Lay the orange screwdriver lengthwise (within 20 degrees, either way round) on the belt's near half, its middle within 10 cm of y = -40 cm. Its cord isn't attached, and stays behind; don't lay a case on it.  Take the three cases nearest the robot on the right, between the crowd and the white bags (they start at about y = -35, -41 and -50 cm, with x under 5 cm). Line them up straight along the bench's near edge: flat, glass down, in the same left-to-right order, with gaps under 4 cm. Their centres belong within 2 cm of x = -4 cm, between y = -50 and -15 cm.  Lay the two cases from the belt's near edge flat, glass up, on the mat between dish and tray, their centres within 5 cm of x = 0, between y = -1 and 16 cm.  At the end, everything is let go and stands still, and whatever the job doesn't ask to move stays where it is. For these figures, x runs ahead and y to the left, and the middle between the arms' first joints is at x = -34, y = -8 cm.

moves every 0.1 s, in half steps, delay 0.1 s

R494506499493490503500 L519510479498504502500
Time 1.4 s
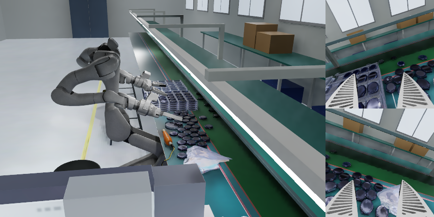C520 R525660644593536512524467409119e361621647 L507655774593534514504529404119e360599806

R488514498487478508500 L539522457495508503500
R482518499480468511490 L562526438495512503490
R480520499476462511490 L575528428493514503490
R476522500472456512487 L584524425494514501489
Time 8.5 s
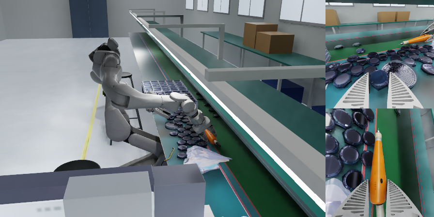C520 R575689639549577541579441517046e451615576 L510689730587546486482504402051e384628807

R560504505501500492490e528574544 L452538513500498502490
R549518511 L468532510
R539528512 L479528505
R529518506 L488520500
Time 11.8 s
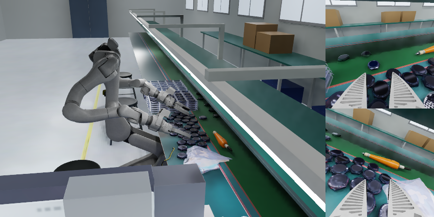C520 R535686644588544518533470410059e377636618 L549686745587547487484504401066e406637807

R407506501542552500500e415412627 L570498516
R424506495532542501500e443420599 L561498513
R456508494516524500500 L533498507
R483506493506508501500 L510500501
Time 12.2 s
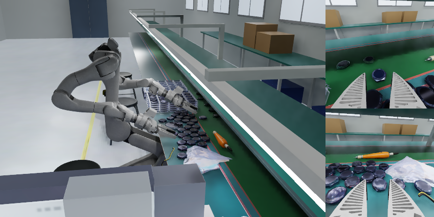C520 R519687645591541500502496400059e360621640 L562686749588546488484504401069e416639806

R498502498 L496504497
L496506497
L496504497
L496504497
L498504498
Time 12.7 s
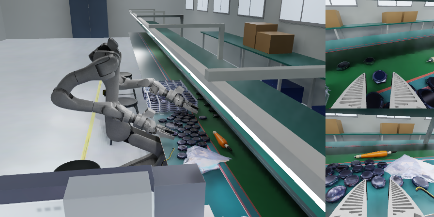C520 R517687645591541499500498400059e359619642 L562686749588547487484504401069e417639806

hold
hold
R514514498 L510516497
R529528498 L525530496
R543536498 L538534500
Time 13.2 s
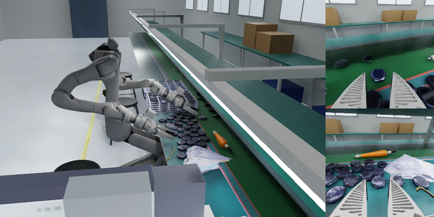C520 R519689645591541499500498400059e361622642 L563689748587548487483503402069e418640805

R549538499 L544534500
R544534500 L540528500
R536528501 L536520499
R528516500 L529508498
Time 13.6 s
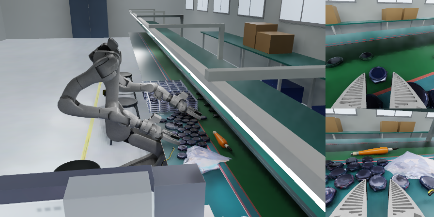C520 R527697644591542499500498400059e367631643 L569697747587548487483503401069e423643802

R522506499 L524500500
R514502500500500500460 L516496500500500498460
R506502501500500500460 L510496501500500498460
R502502500500500500460 L504496501500500498460
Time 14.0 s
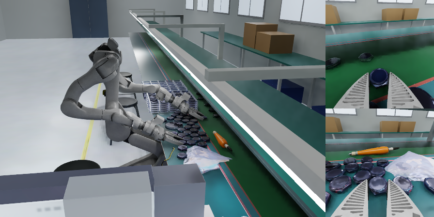C520 R530698644591541499500498400051e370635643 L573698746587548487483503401051e426644801

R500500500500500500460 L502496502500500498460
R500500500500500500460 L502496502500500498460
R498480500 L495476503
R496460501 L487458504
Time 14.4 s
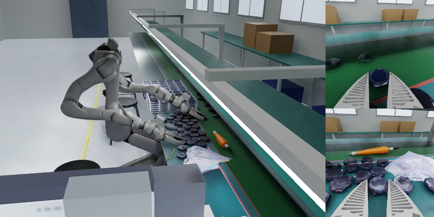C520 R530698644591541499500498400051e370635643 L573697746587547487483503401051e426643801

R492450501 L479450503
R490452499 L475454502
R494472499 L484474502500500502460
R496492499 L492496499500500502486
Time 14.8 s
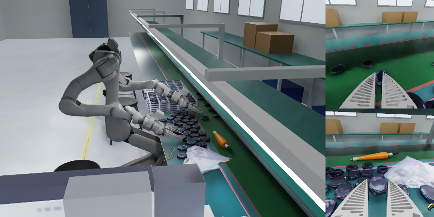C520 R530689644591541500500498400051e368632643 L570688747588546487483503401007e424642803

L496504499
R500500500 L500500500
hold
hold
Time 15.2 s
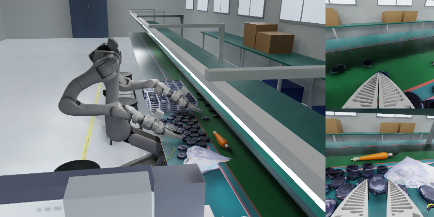C520 R529688644591542499500498400051e368632642 L570688747587547487483503401000e423642803

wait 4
R491498507477488493490 L496498497500500500514
R482494514453476487490 L494498497500500500509
R469496522428462483490 L490498497500500500524
R464494527412454479490 L486500498500500500517
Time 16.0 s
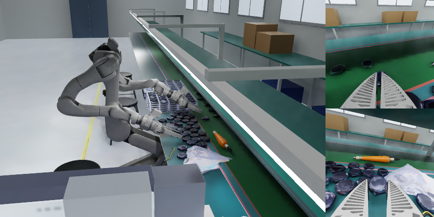C520 R528686645594535500510475404051e366629635 L570687747587547487484503401012e423642803

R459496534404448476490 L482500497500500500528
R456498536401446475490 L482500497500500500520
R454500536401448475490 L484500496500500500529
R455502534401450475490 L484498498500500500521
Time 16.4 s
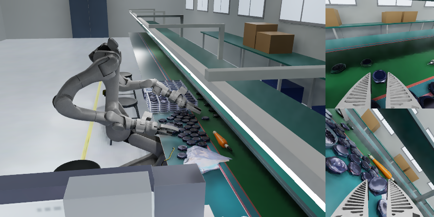C520 R521683651597522514526417450047e367623615 L567687746587547487483503401046e421642803

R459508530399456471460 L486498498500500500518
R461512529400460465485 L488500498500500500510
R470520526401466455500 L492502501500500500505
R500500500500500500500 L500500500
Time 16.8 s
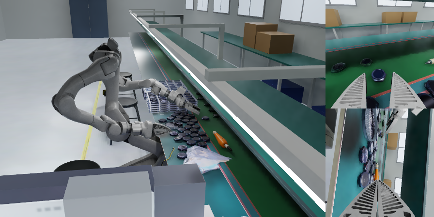C520 R513683659594515530507403525000e370619604 L565686745587547487483503401068e420642804

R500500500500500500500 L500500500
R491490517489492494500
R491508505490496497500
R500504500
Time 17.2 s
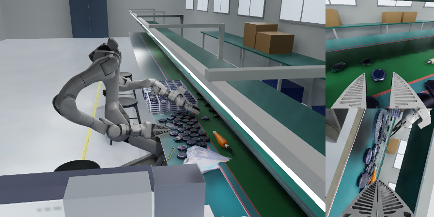C520 R512684660594513532502405532000e371620604 L565686745587547487484503401069e419642804

hold
hold
hold
hold
